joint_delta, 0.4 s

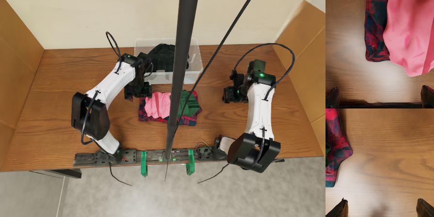R joints -19 63 63 -73 -10 -19, 213 -299 198, 31 6 -95, 1 -100 -6, 62. L joints -28 90 79 -78 2 -29, 244 121 167, 0 -3 -100, 3 -100 3, 76. Camera -190 38 893, 46 -3 -89, -4 -100 1

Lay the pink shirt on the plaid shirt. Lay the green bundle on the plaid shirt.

R500500500500500500501 L557401466468500570501
